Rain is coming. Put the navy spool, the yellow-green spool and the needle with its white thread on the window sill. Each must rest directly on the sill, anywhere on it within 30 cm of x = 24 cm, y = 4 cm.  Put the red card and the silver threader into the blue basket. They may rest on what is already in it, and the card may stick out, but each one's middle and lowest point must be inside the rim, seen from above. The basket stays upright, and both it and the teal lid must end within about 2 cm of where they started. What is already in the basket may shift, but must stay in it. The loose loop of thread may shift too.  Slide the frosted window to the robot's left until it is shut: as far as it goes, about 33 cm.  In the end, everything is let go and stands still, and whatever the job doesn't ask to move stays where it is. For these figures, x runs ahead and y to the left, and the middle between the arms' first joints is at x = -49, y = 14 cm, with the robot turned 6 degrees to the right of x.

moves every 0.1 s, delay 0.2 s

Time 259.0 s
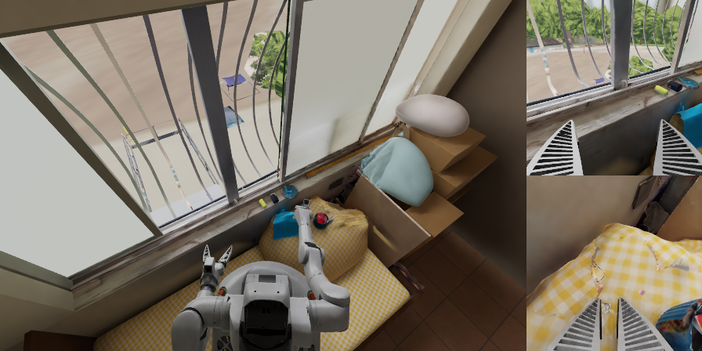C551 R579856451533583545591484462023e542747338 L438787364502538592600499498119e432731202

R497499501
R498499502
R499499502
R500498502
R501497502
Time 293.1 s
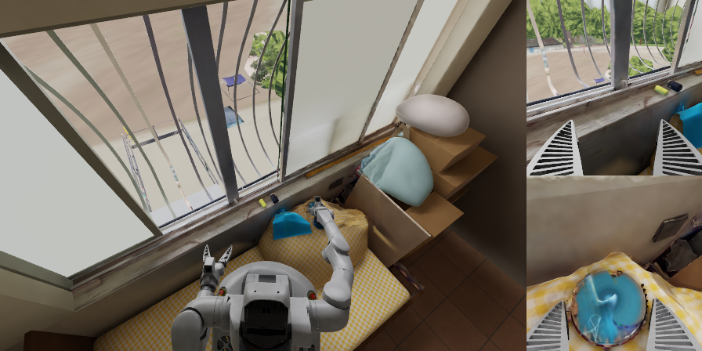C551 R594853463513579560599484500119e575751335 L438787364502538592600499498119e432731202

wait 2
R500484501
R499470502
R503463495499499501500
R504464489
R507460479498498502487
R507457470498496503487
R513465460498496503481
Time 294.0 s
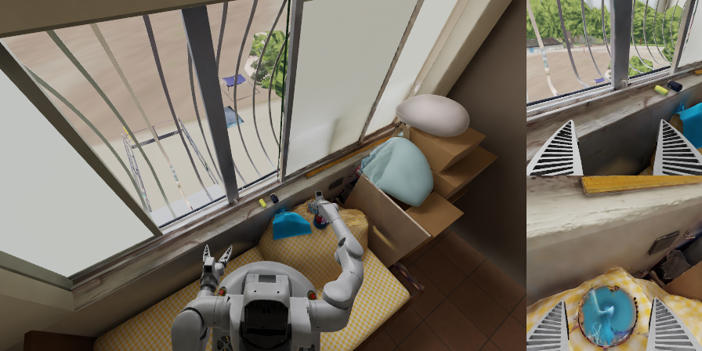C551 R592835463510578561599485502116e588748331 L438787364502538592600499498119e432731202

R514475453497496503489e542497464
R515490452497497502479e534500463
R511504452497497501485
R510508456497497501493
R511504461498498502486
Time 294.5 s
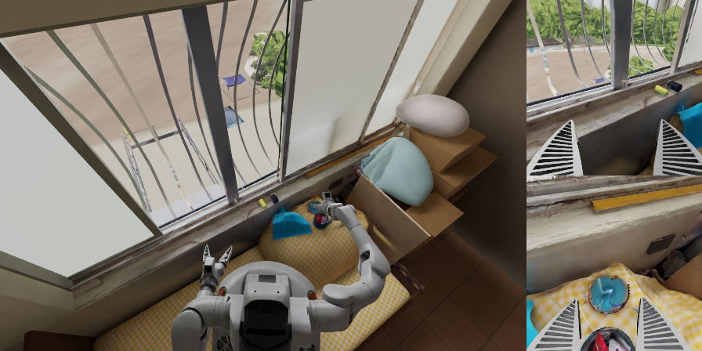C551 R594819446501579561599492509080e608744316 L438787364502538592600499498119e432731202

R510503461498498502485
R510504460498498502493
R507503472
R507506472499498501485e511494475
R506507468499497503485e513491469
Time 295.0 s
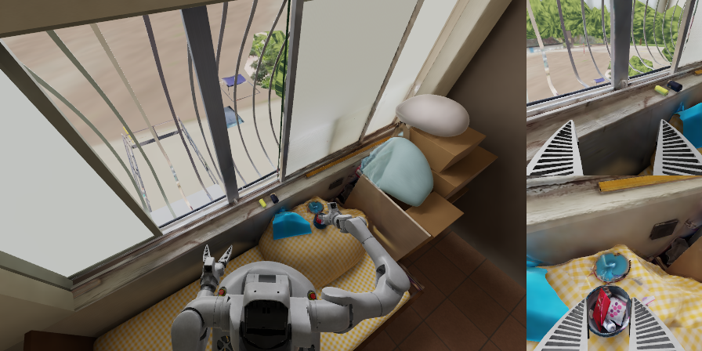C551 R597821428495581558599496514060e619739300 L438787364502538592600499498119e432731202

R507516462497497502493
R507522467498498501496
R505525474499499501495
R503533482e497513486
R501538490e490527492
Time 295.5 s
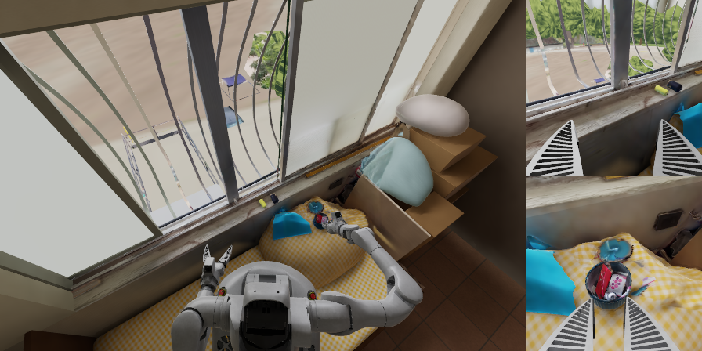C551 R599825415490581558598499518042e623735289 L438787364502538592600499498119e432731202

R497536490
R497529493
R499524499
R497521501
R497514503e490517500
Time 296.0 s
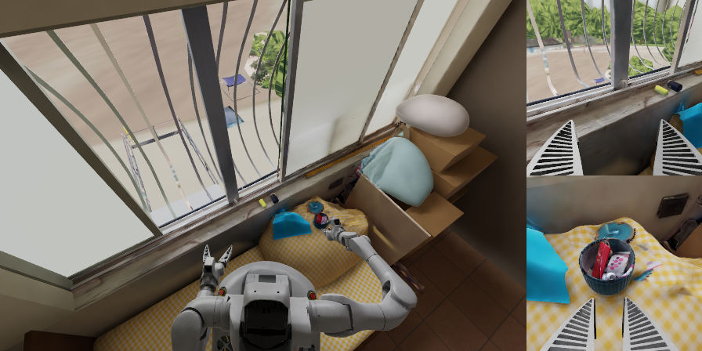C551 R600838412490581557598499518040e621742286 L438787364502538592600499498119e432731202

R498510502e491516499
R498511496
R498510497
R500507501
R499506502
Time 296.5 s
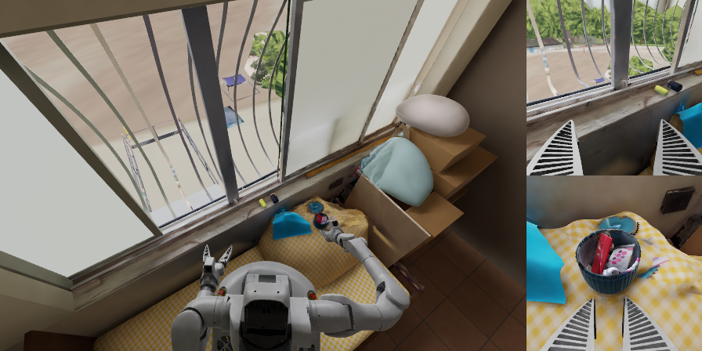C551 R599845413490581558598500518040e617749286 L438787364502538592600499498119e432731202

R499505502
R499505502
R499506502
R500504501
R500502499
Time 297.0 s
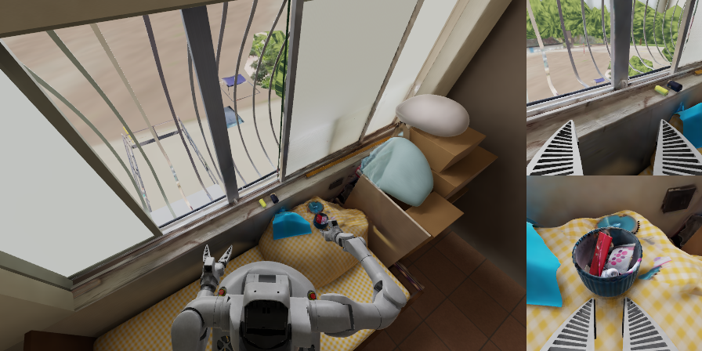C551 R599847415490581558598500518040e615751288 L438787364502538592600499498119e432731202

R500502498
R500502497
R500502497
R501502497
R501501498
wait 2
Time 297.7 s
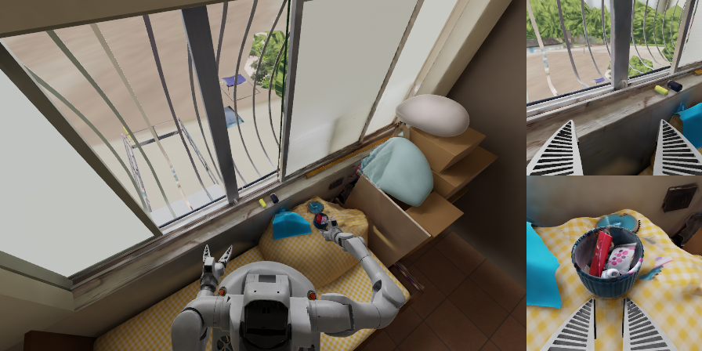C551 R599848416490581557598500518040e615752289 L438787364502538592600499498119e432731202

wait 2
R499500503
R498500507
R497500509
R497499510
R498499507
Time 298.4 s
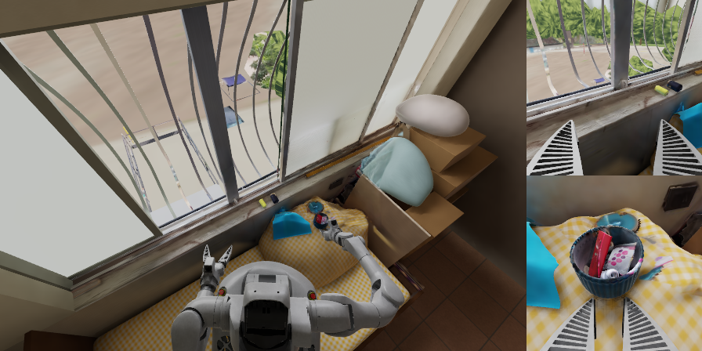C551 R599849416490582557598500518040e614752290 L438787364502538592600499498119e432731202

R498498507
R498499507
R498499506
R498499506
R498499507
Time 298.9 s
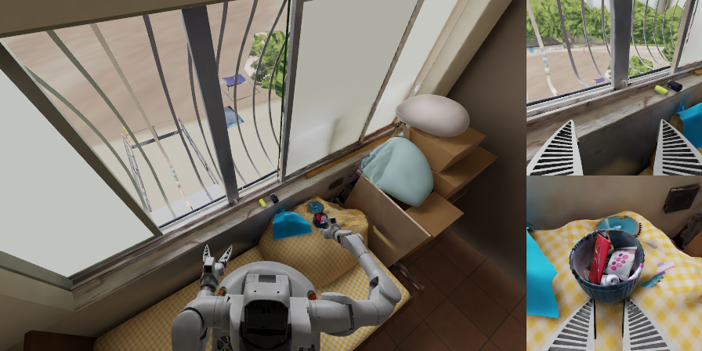C551 R598848419490582557598500518040e612754293 L438787364502538592600499498119e432731202

R497499507
R498499505
R499500503
hold
hold
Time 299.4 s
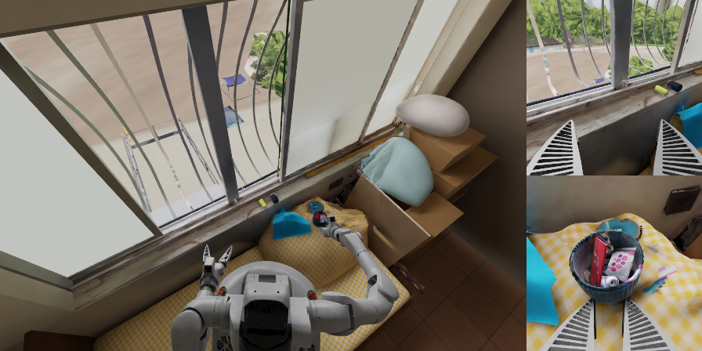C551 R597848421490582557598500518040e611754295 L438787364502538592600499498119e432731202

hold
R501496492
R503493484
R503477484503500500500
R500461489506501501500
R497452495508501501500
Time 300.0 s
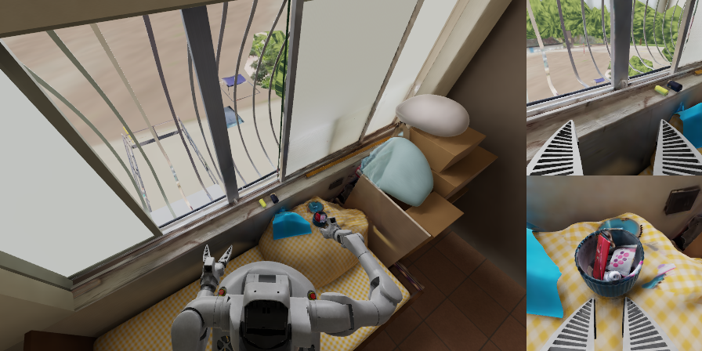C551 R597845418489581557598500518040e614752291 L438787364502538592600499498119e432731202

R496451497508501500500
R492455507508501500509e503497486
R489461517508501501509e494513495
R484481517505501502524
R485483525505501501520
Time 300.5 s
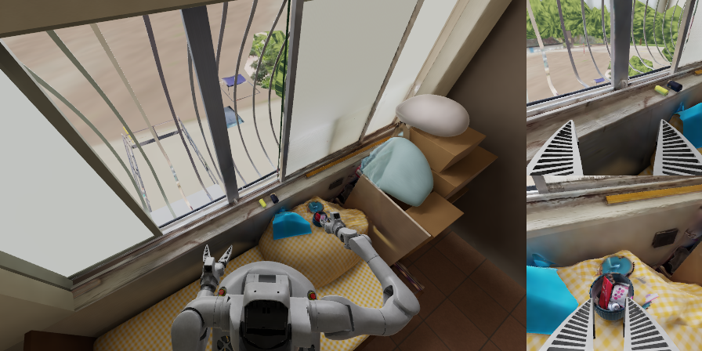C551 R596820421490572569599498516043e621743283 L438787364502538592600499498119e432731202

R486478532506501501510
R487478534506501502520
R487480534506501502519
R486480535506501501510e481516522
R491485525504501501500e486512516
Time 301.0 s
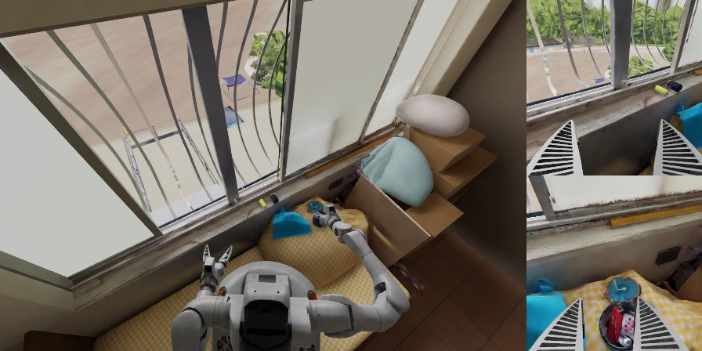C551 R588811434489565575599499515079e615751289 L438787364502538592600499498119e432731202

R489487523504501502519
R488487528505501501519
R485482534506501501511
R490483526505501501500
R490483526505501501518
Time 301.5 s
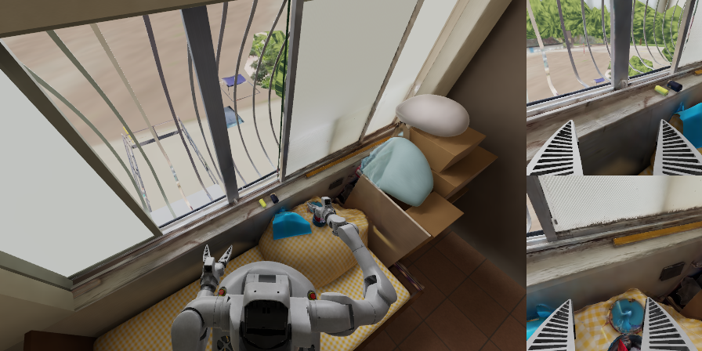C551 R583807445489560579599499514101e609756297 L438787364502538592600499498119e432731202

R488485531505501501518
R485482536506501502510
R489485525505500502500
R488487524505500502500
R486488529505501501500
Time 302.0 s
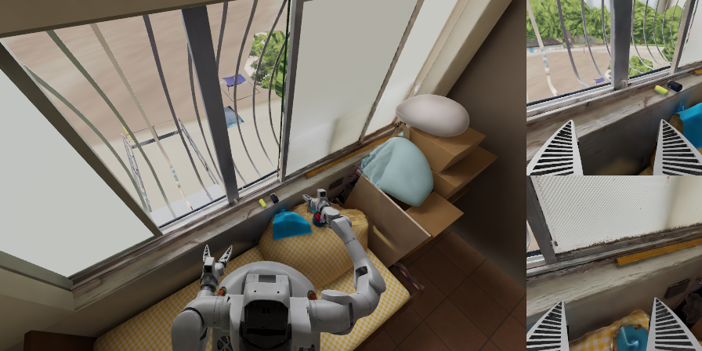C551 R578800460490553584599499513119e601758308 L438787364502538592600499498119e432731202

R482485535506501502500
R487486527505501502500
R486488526505500501500e478502517
R484489531505500501500
R480489533505501503500
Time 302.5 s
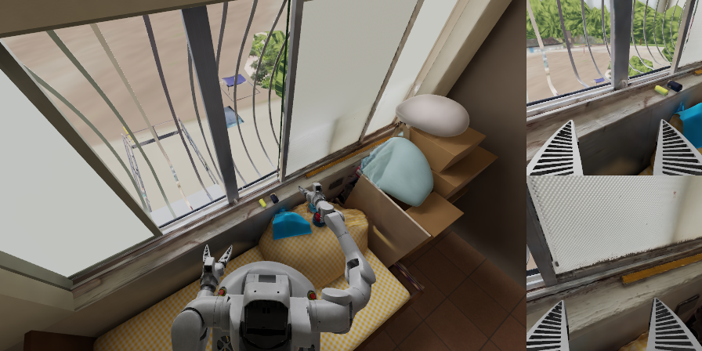C551 R572797473490547588599499512119e593759316 L438787364502538592600499498119e432731202

R485489525505501502500
R487490521504500501500
R489492519504500501500
R490491519504501501500
R491492515503501501500
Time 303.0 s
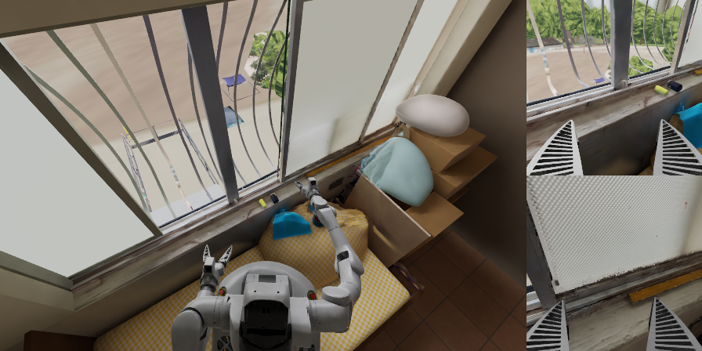C551 R566794485490541590599499511119e584759324 L438787364502538592600499498119e432731202

R493493512
R495494510
R495494509502500501500
R495494508
R496496507
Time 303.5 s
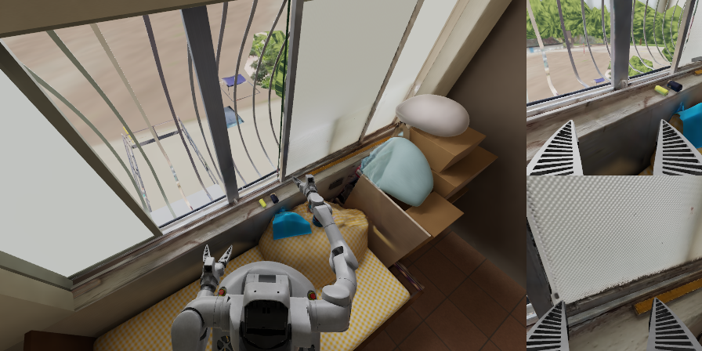C551 R563793491491539592599500510119e579757328 L438787364502538592600499498119e432731202

R497495507502500500500
R496495507
R497496505
R498496503
R499496501
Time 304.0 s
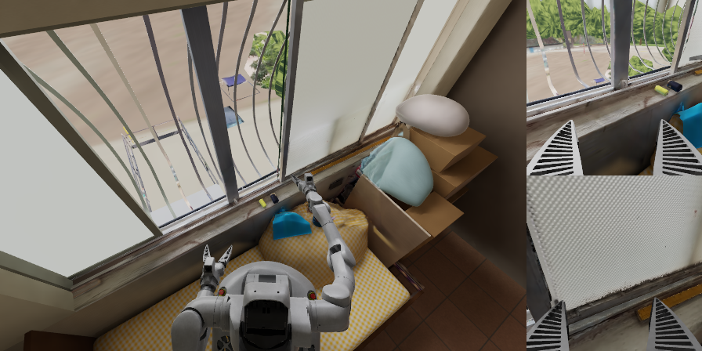C551 R562792494491538592599500510119e576756330 L438787364502538592600499498119e432731202

R499497501
R500498501
hold
hold
hold
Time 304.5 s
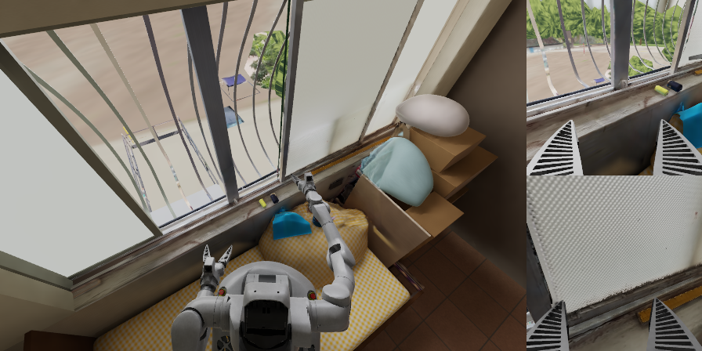C551 R562792494491537592599500510119e576756330 L438787364502538592600499498119e432731202

R495499507
R490499515
R485496519
R484495519
R485495511502499501500
R486495504
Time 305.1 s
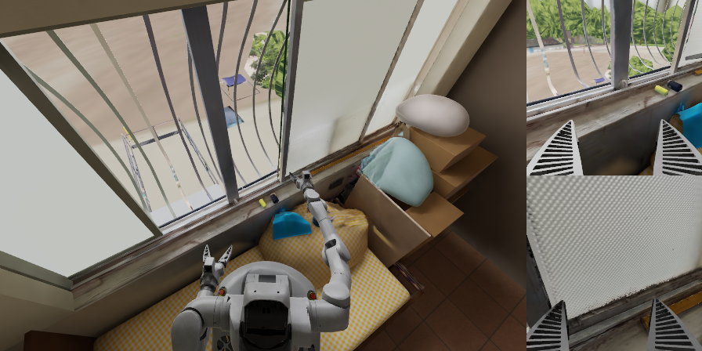C551 R559793499491537592600500510119e571753335 L438787364502538592600499498119e432731202

R489499498501498500500
R489501495
R488503492501498500500
R484505490501497501500
R476506487501495501500
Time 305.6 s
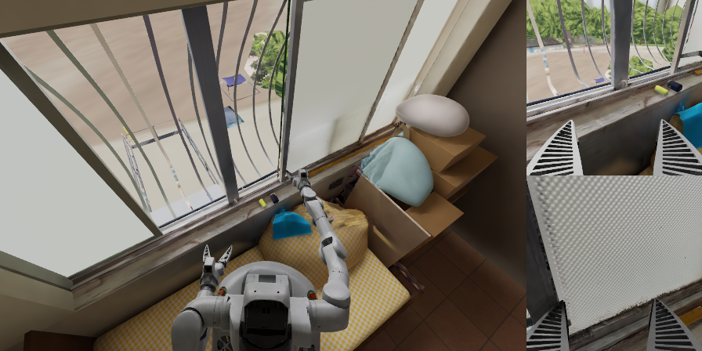C551 R553790501489534593599499512118e567752336 L438787364502538592600499498119e432731202

R472506485501495501500
R468506484501494501500
R466506483502494501500
R462506480502493502500
R458506478502492502500
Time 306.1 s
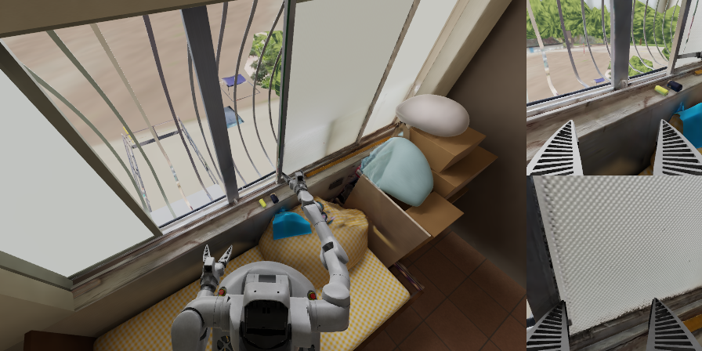C551 R544790497484531594599499517118e569757332 L438787364502538592600499498119e432731202

R468506484501494501500
R469506484502494501500e495511489
R467504482502494502500e494513487
R473505484501495502500
R468505483501494502500
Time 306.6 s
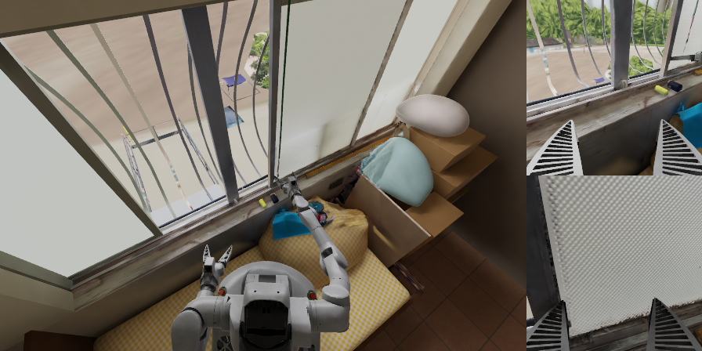C551 R531790491476526594597498525118e569761327 L438787364502538592600499498119e432731202

R465504481502494502500
R472504484501495502500
R468505482501495502500
R465504481501495501500
R472504484501496501500
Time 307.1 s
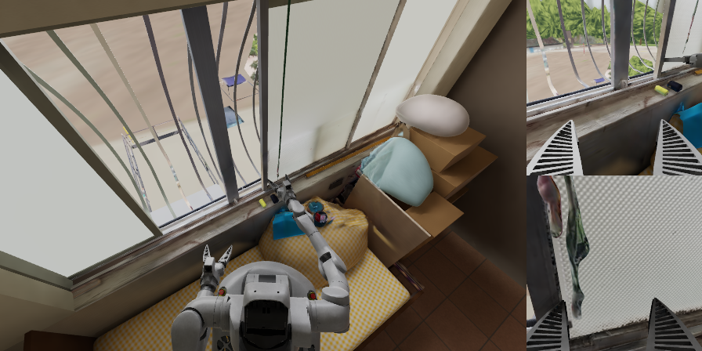C551 R519790485469522592595499532118e568765323 L438787364502538592600499498119e432731202

R468504482501495502500
R464504480501494502500
R472504484501495501500
R469504481500497501500
R467504478
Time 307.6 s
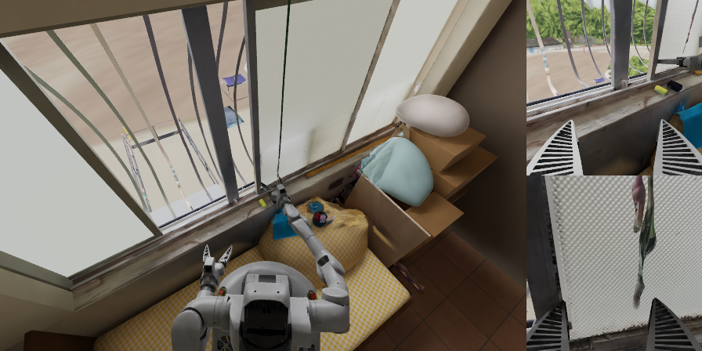C551 R507790479464519591593499537118e566768319 L438787364502538592600499498119e432731202

R473504482
R468504480499497501500
R468504479
R474504483e487507490
R475504484e487506491
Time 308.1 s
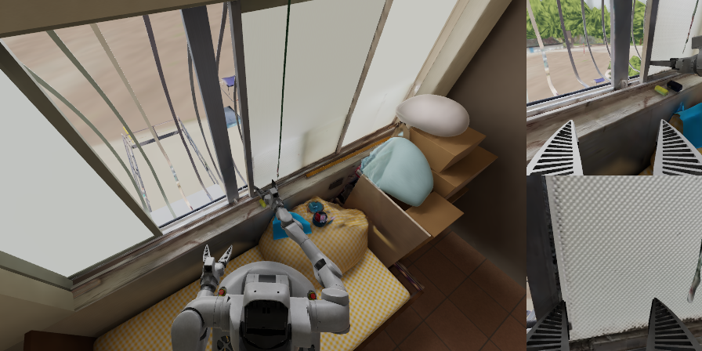C551 R496790472463518591593499538118e563770316 L438787364502538592600499498119e432731202

R477505484
R484504489
R485504490
R485504489
R484504489
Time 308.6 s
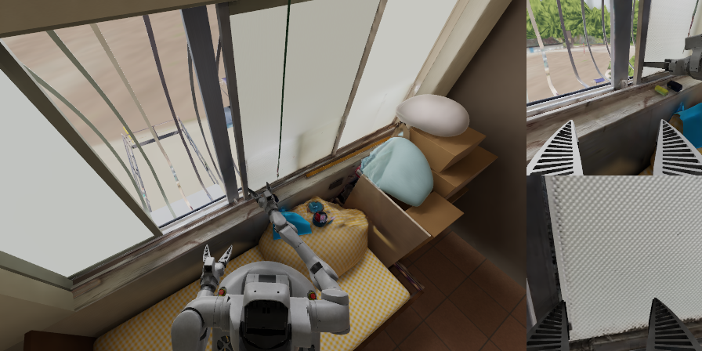C551 R487790468462518591592500538118e559772313 L438787364502538592600499498119e432731202

R484504489
R485504490
R488504491
R491504493
R491504493
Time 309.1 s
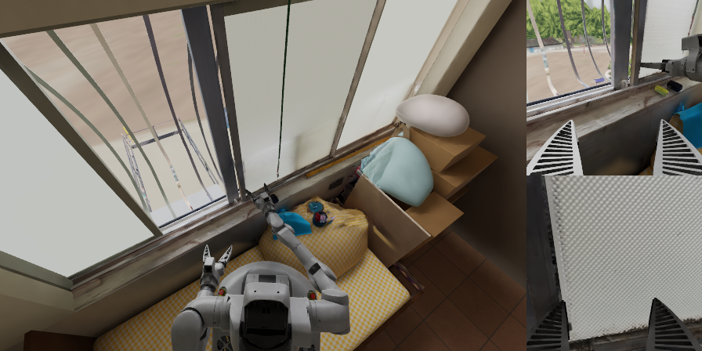C551 R484790465462518591592500538118e557773312 L438787364502538592600499498119e432731202

R490504493
R488504491
R489504492
R491504493
R492505494
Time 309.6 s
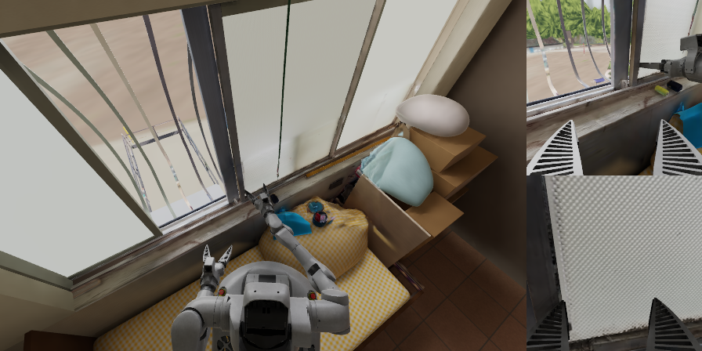C551 R482790464463518591593499538118e557773312 L438787364502538592600499498119e432731202

R492505494
R492504494
R492504494
R492505494
R492505494
R492504494
R492504494
R492505494
R492505494
R492504494
R492504494
R500503498
R508502502
R517500499
R525497497
R526500485
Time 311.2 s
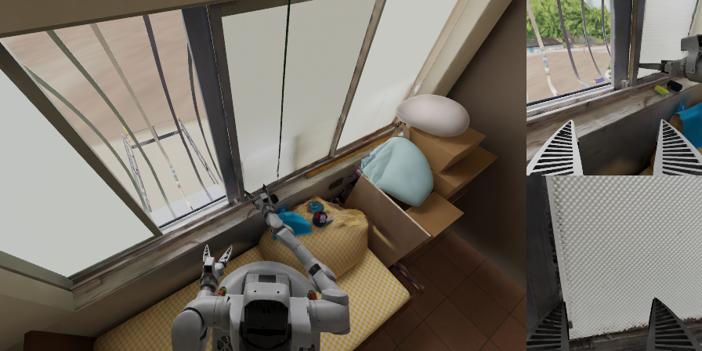C551 R482790464461518590592500540118e558773311 L438787364502538592600499498119e432731202

R523503477
R521505476
R515506486
R513506489
R513503489
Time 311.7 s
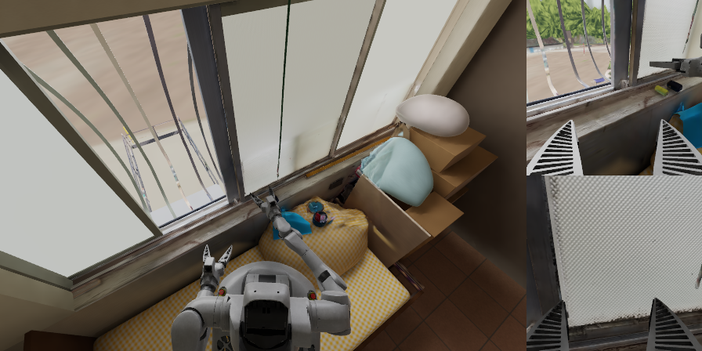C551 R491787456460517590592500540119e568776304 L438787364502538592600499498119e432731202

R513504489
R511504491e504503489
R510504493e502503490
R506505493
R506504494
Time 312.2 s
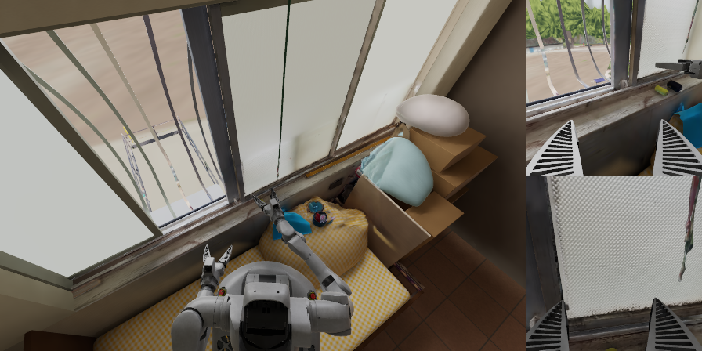C551 R496786451461517590592500540119e572777300 L438787364502538592600499498119e432731202

R508503495
R508503495
R507504495
R506504497
R505504499
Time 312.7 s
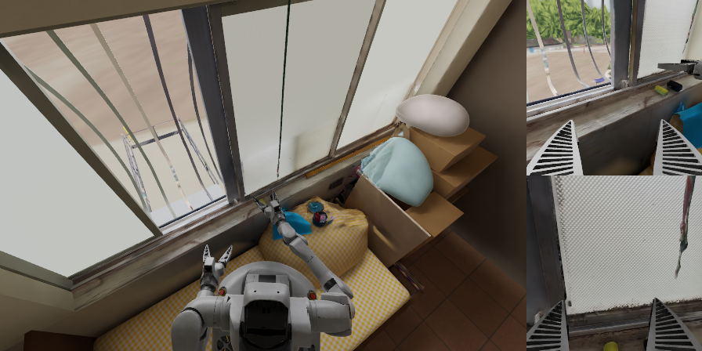C551 R497786449460517590592500540119e573777297 L438787364502538592600499498119e432731202

R505503500
R505503501
R504504501
R503503500
R502502500
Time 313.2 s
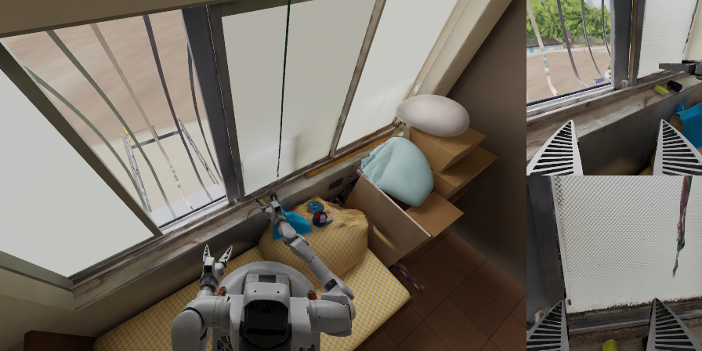C551 R498787448461518590592500540119e574777296 L438787364502538592600499498119e432731202

hold
hold
hold
hold
hold
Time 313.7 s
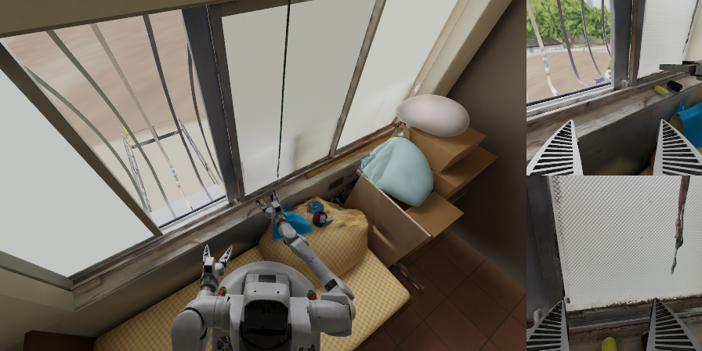C551 R498787448461518590592500540119e574777296 L438787364502538592600499498119e432731202

hold
hold
hold
hold
hold
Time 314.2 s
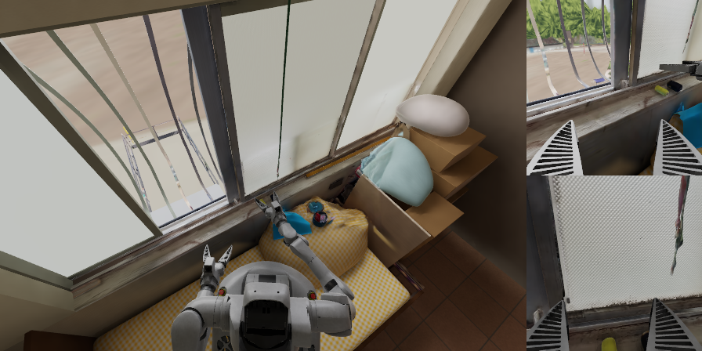C551 R498787448461518590592500540119e574777296 L438787364502538592600499498119e432731202

hold
hold
hold
hold
hold
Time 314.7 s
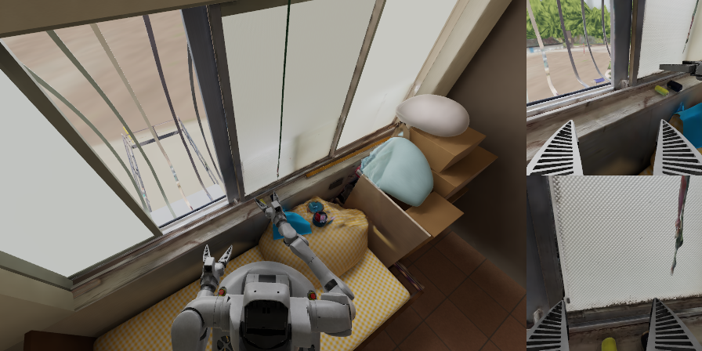C551 R498787448461518590592500540119e574777296 L438787364502538592600499498119e432731202

done
